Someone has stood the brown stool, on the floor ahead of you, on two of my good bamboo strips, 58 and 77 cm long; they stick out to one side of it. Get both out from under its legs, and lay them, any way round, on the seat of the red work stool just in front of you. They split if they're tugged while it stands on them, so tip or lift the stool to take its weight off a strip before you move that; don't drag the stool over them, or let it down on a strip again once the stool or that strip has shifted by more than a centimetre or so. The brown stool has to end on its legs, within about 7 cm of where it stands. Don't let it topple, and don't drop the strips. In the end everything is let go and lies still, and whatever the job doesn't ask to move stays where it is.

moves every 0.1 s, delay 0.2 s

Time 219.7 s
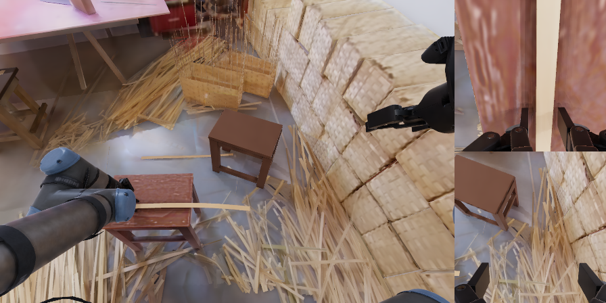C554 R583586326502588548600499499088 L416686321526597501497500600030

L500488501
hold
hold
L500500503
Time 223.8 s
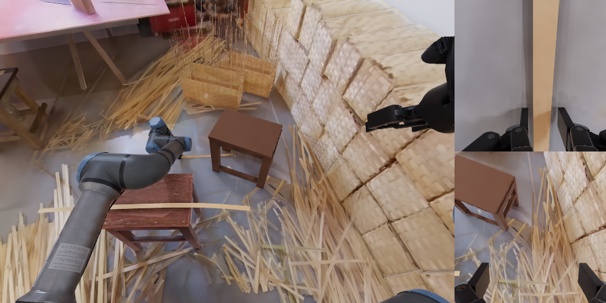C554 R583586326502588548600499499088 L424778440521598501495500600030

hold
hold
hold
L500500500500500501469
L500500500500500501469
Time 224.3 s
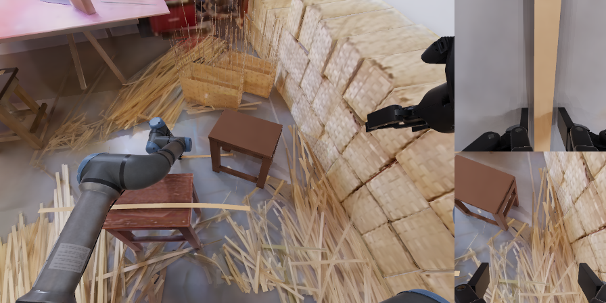C554 R583586326502588548600499499088 L424779440521598501495500600030

L500500500500500500471
L500497499500500500483
L500497502501500500483
L499498499500500500483
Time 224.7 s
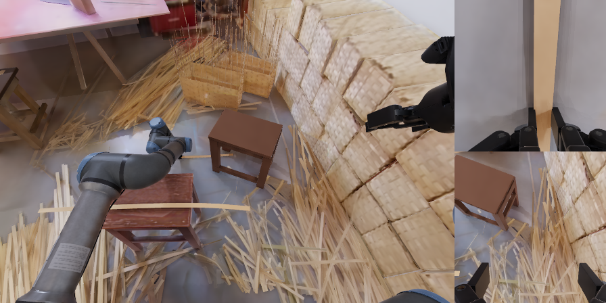C554 R583586326502588548600499499088 L425779439521598501495500600017

L500498502
L500498501
hold
hold
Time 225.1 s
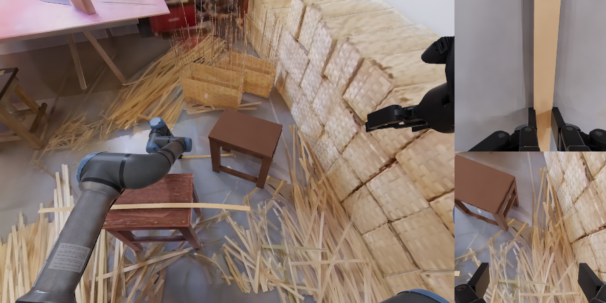C554 R583586326502588548600499499088 L425778440521598501495500600017

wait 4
L498495500
L495492500
L489486499
L484484498
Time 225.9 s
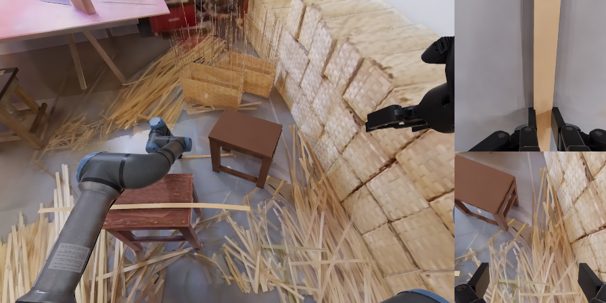C554 R583586326502588548600499499088 L424777439521598501495500600017

L477479496
L474476496
L469471495
L467469495
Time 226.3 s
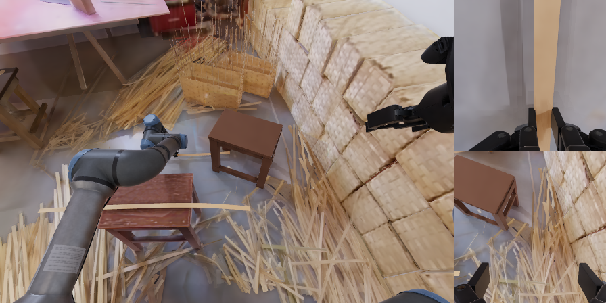C554 R583586326502588548600499499088 L418771439521598501495500600017

L463464495
L460461496
L462455496
L465453496
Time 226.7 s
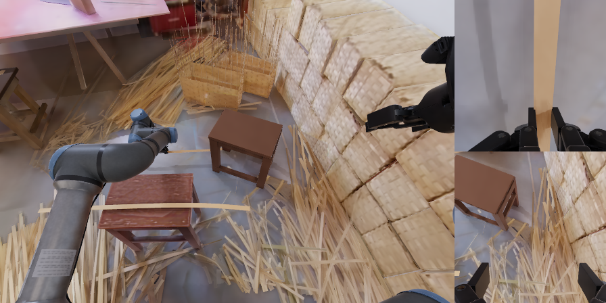C554 R583586326502588548600499499088 L407762437521598501495500600017

L473448495
L478446495
L485442495
L489441496
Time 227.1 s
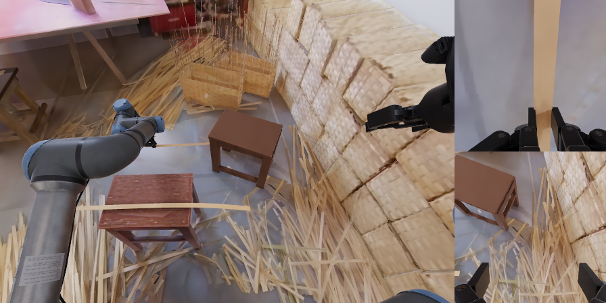C554 R583586326502588548600499499088 L393742435521598501495500600017

L493441495
L495442494
L496442491
L496441489
